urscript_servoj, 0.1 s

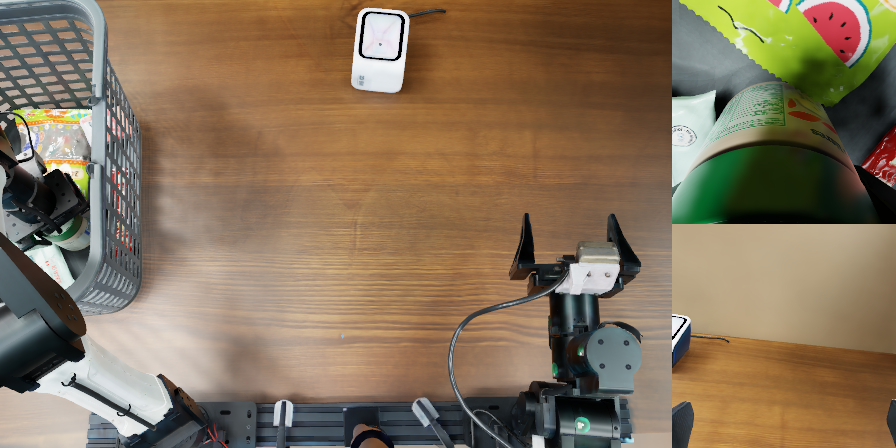R joints -4 0 0 0 0 -9, 244 -272 200, 100 -8 1, -8 -98 17, 101. L joints 33 110 82 -63 -1 -2, 294 441 77, -2 -1 -100, 55 -84 0, 68. Camera 30 29 904, 30 0 -95, -2 -100 -1
servoj([-0.0775, 0.0068, 0.0072, 0.0042, -0.0034, -0.1611]) # right
rq_move(0) # right
servoj([0.5777, 1.9226, 1.4274, -1.1056, -0.0130, -0.0384]) # left
rq_move(85) # left

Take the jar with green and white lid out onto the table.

servoj([0.5766, 1.9176, 1.4342, -1.1100, -0.0155, -0.0393]) # left
rq_move(97) # left
